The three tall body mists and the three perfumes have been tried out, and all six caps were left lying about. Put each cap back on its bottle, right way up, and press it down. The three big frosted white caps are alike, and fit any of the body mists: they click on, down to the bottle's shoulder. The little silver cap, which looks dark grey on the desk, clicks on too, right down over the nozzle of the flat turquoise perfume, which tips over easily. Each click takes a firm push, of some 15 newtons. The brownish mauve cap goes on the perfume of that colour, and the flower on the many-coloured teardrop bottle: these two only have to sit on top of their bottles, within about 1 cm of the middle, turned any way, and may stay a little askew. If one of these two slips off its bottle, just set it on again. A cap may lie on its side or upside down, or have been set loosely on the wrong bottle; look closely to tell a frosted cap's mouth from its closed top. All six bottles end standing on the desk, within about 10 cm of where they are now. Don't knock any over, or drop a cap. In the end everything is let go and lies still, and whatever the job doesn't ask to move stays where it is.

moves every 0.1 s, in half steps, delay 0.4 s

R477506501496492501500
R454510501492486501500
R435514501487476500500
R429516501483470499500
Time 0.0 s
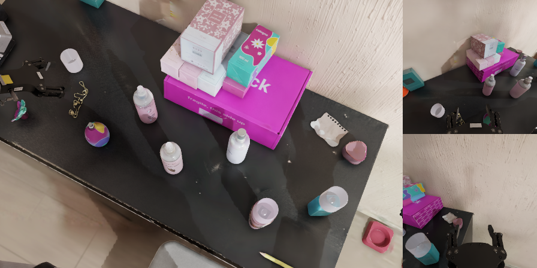C569 R618703288517527595598502482070e553728184 L420702364567559545555500417070e378682255

R432516500480468498500
R435512501480468496500
R439514500481468494500
R439512502481468494500
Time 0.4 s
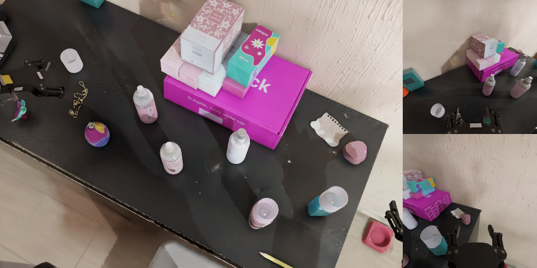C569 R607706288502535594600503496070e557726180 L420702364567559545555500417070e378682255

R445514500484472495500e571460472
R454510501488478496500e562460472
R463516498488482496500
R472512499490486497500
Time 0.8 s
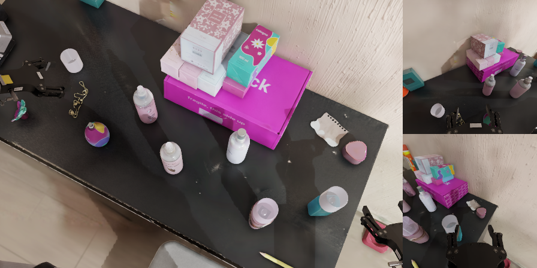C569 R593709288483547586598501519070e568721175 L420702364567559545555500417070e378682255

R479506501495492497500
R481504500497494497500
R481502500497494499500e523480486
R483502499497494499500e525478485
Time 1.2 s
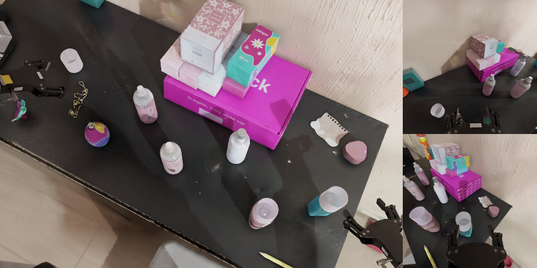C569 R585710289473554580595501532070e577716172 L420702364567559545555500417070e378682255

R486508496495496497500
R483504499497496497500
R484502501497494499500
R490500501
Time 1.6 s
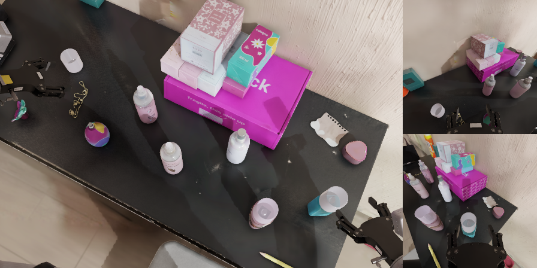C569 R582711289470555578594501535070e580714171 L420702364567559545555500417070e378682255

Re510490492
Re508490491
R501504497
R499504498
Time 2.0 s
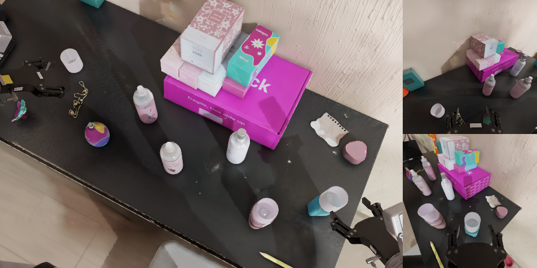C569 R579711289468557576592501538070e582712170 L420702364567559545555500417070e378682255

hold
hold
hold
hold
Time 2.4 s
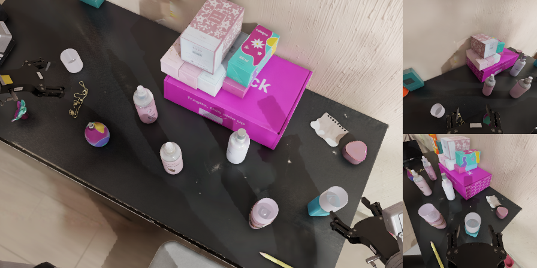C569 R579711289468557576592501538070e583711170 L420702364567559545555500417070e378682255

R497514510
R491528518
R489536523
R489532523500500500500
R489526518
R491520516
R495514510
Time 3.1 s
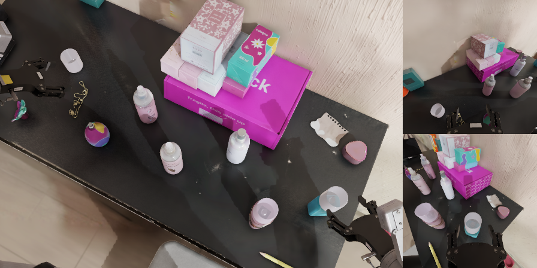C569 R578716291468557576592500538070e582712171 L420702364567559545555500417070e378682255

R497510510
R497508510
R497510510
R497510510
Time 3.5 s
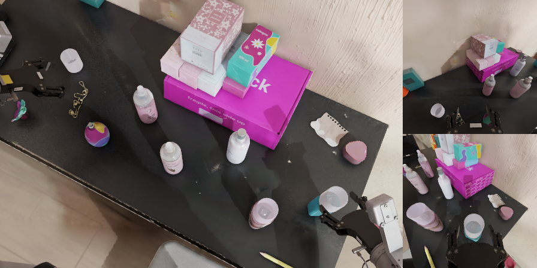C569 R577721294469558575592501538070e581714172 L420702364567559545555500417070e378682255

R497510510
R496508508e504498501
R497504505e506496498
hold
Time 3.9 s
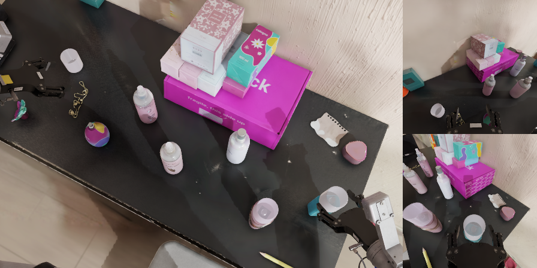C569 R576723296469558575592500538070e581714173 L420702364567559545555500417070e378682255

hold
hold
hold
R500498500501500497460
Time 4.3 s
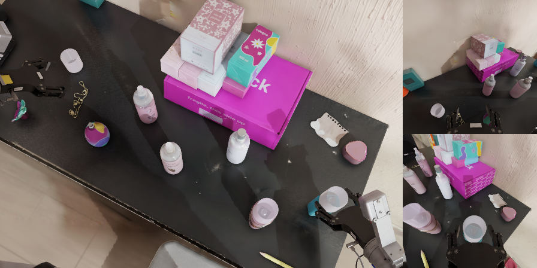C569 R576725297469557576592500538070e581714173 L420702364567559545555500417070e378682255

R500498500501500497460
R498500501500500500460
R500500500500500500460
R500500500500500500460
R500500500500500500460
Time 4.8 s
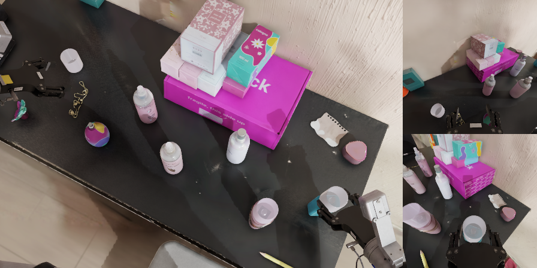C569 R576724297469557576592500538049e581714173 L420702364567559545555500417070e378682255

hold
hold
hold
hold
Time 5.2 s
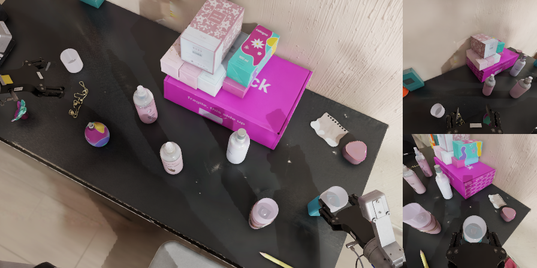C569 R576724297469557576592500538049e581714173 L420702364567559545555500417070e378682255

R500494500
R500486500
R500476500
R501468502
R501468502
R501466502
R501472502
R501476502
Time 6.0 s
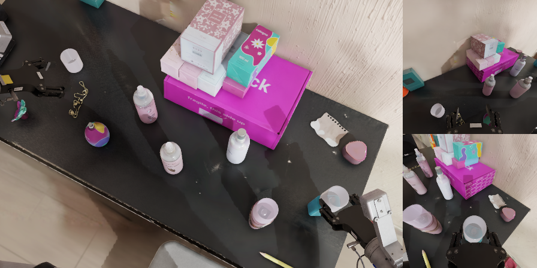C569 R576721297469558575593500538049e582714174 L420702364567559545555500417070e378682255

R500486500
R502492499
R502496499
hold
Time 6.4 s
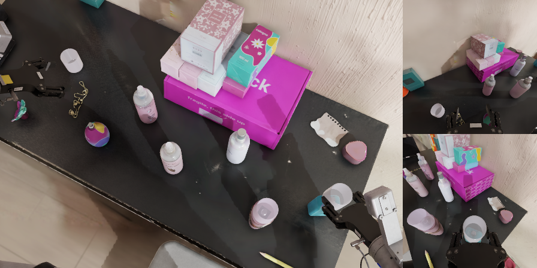C569 R576717297469558576593500538049e584713175 L420702364567559545555500417070e378682255

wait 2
R482486508500498500490
R465474516500496500490
R444474528502490499490
R434480531502486499490
R434486531502486499490
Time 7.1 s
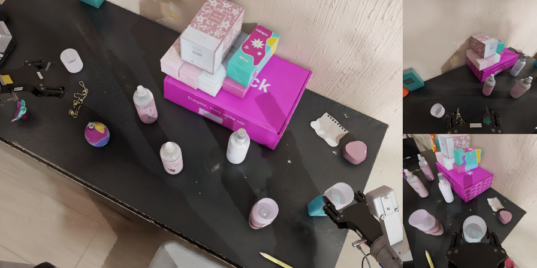C569 R575715297469558575593500538049e584713177 L420702364567559545555500417070e378682255

R436488530502484499490
R433490531500482500490
R438492529500484500490
R436490530502482499490
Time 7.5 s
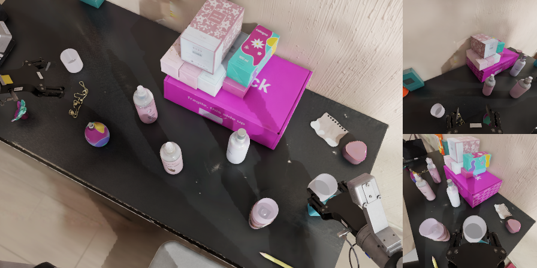C569 R563711302463558573589500545049e586713185 L420702364567559545555500417070e378682255

R433492531500480500490e514486554
R438490529500482500490e514484552
R441490531502480499490
R434490531500478500490
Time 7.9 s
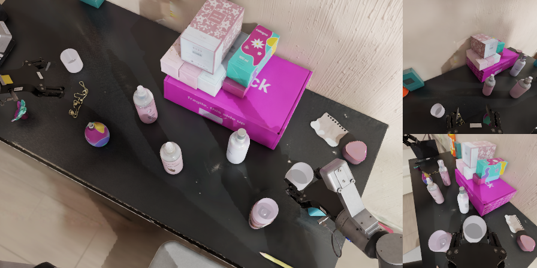C569 R550710308454558568583500556049e588713195 L420702364567559545555500417070e378682255

R440494529500480500490
R440492529502482499490
R436492530500480500490
R438492528500480500490
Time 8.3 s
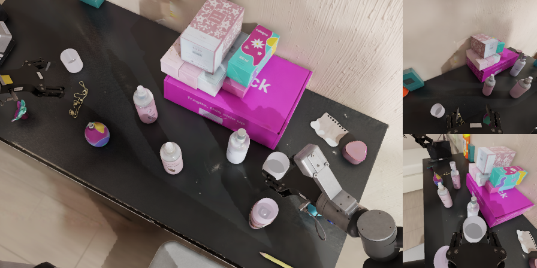C569 R537709313445558560574500567049e589710205 L420702364567559545555500417070e378682255

R439492531502482499490
R434492531500482500490
R436492528500482500490
R440492529502484499490
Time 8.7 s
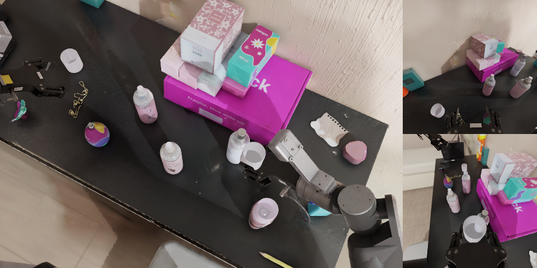C569 R525707318437557552564500577049e588708217 L420702364567559545555500417070e378682255

R444494528500488500490
R449494524500490500490
R460494518500490500490
R474498511499494498490
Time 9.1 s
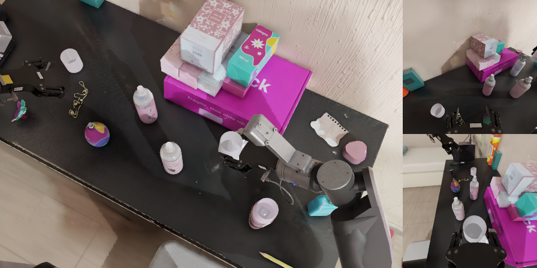C569 R513706324431557545554500584049e584705228 L420702364567559545555500417070e378682255

R479498512499496498490
R478500510
R480500509
R484500508500498500490
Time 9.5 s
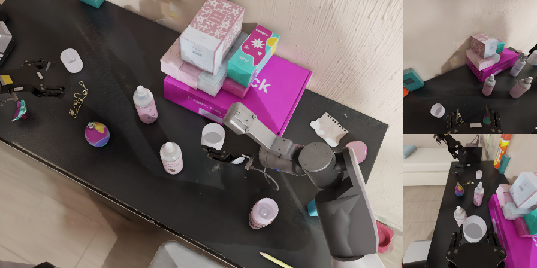C569 R505705327429557540549500587049e581703235 L420702364567559545555500417070e378682255

R485500507e501488510
R485500507500496500490e501488510
R490500508
R490500508
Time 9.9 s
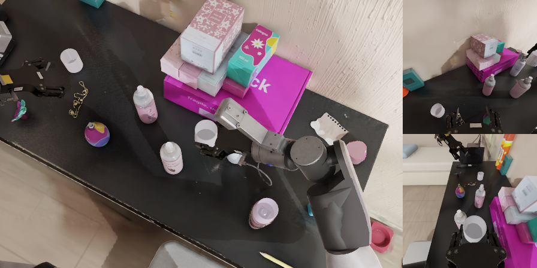C569 R501705329428558539548500588049e579701237 L420702364567559545555500417070e378682255

R492500503
R496502501
hold
hold
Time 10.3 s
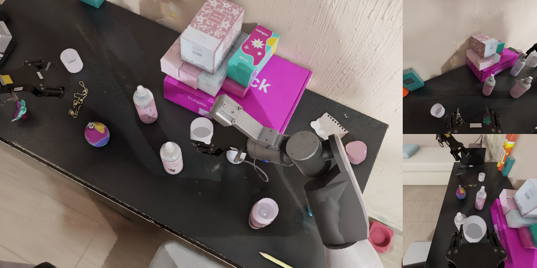C569 R499704330427557538546500589049e579700239 L420702364567559545555500417070e378682255

R476504498
R455506492
R431506483
R425508483
R433506483
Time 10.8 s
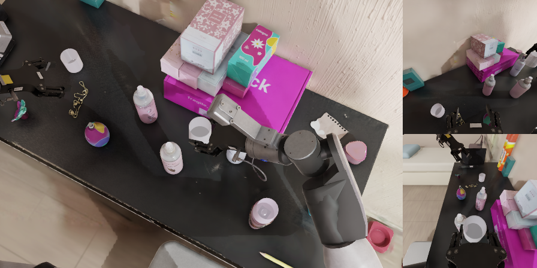C569 R498704331428558539547500588049e577701240 L420702364567559545555500417070e378682255

R456524488502498499490
R474538492e497510492
R480542492e503508490
R488536496
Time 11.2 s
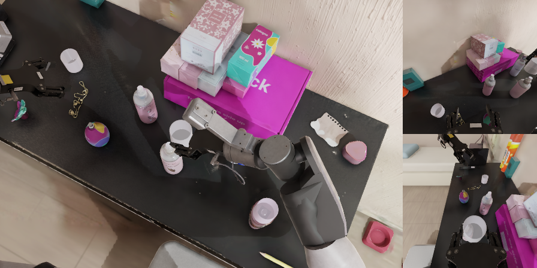C569 R485706328428558538547500588049e572703241 L420702364567559545555500417070e378682255

R495530497
R499526498
R502522499
R500520500
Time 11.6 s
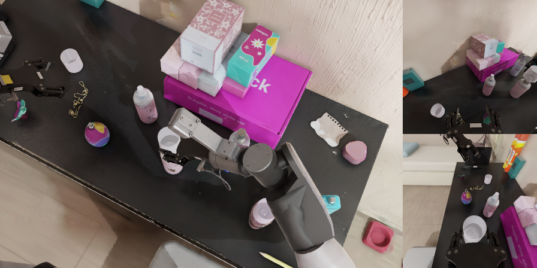C569 R481712327428557539546499589049e570705240 L420702364567559545555500417070e378682255

R500520500e510496499
R502520499e511494501
R505518503
R503512501
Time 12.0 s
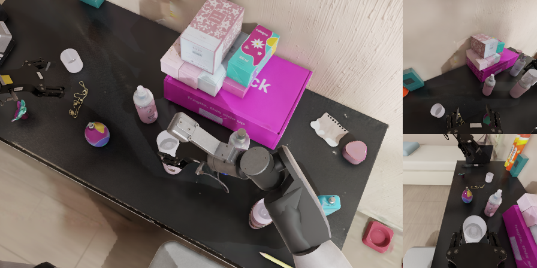C569 R481716327428557538546499589049e570706239 L420702364567559545555500417070e378682255

R500506500
R502504499
hold
hold
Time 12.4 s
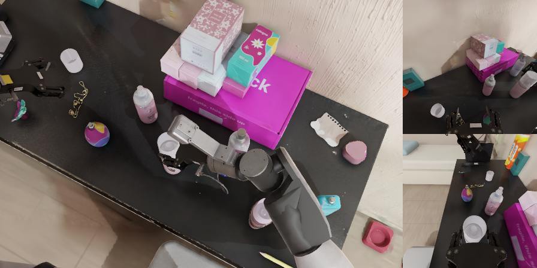C569 R481718327428558538546499589049e571706238 L420702364567559545555500417070e378682255

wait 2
R499506498
R499510498497500499490
R502516499
R504518501496500499490
R506518498
R508524497495502497490
